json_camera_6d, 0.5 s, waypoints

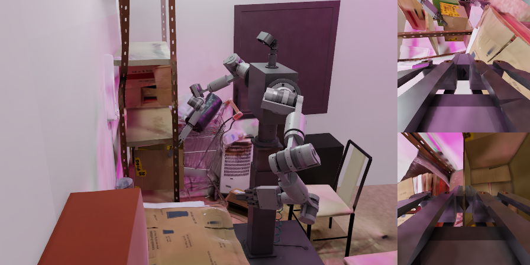R -173 132 2152, -56 83 -7, -9 2 100, 2. L 185 289 1574, -71 10 69, 20 98 6, 0. Camera 1060, 0 -94 -34
{"right": {"position": [-0.173, 0.132, 2.152], "rotation": [-0.823, -0.564, -0.069, -0.094, 0.015, 0.995], "gripper": 0.002}, "left": {"position": [0.185, 0.289, 1.574], "rotation": [0.672, -0.186, 0.717, 0.204, 0.977, 0.063], "gripper": 0.000}}

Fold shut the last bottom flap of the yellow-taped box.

{"right": {"position": [-0.172, 0.140, 2.139], "rotation": [-0.817, -0.563, -0.128, -0.090, -0.095, 0.991], "gripper": 0.000}, "left": {"position": [0.182, 0.288, 1.576], "rotation": [0.673, -0.184, 0.717, 0.204, 0.977, 0.059], "gripper": 0.000}}
